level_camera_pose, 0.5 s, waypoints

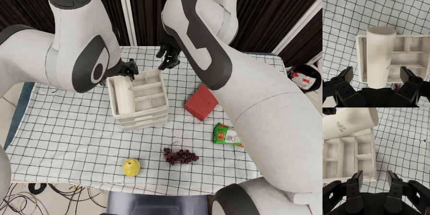R -5 570 409, -49 87 -7, -16 -1 99, 46. L -149 535 305, -1 100 9, 98 -1 20, 85. Camera 861, -1 93 36, 100 1 0
R499643352451587493484499599046 L463634326499600509598499520085

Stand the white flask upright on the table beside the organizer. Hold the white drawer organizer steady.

R497641351451587489479500598046 L464634328498600508598500522085
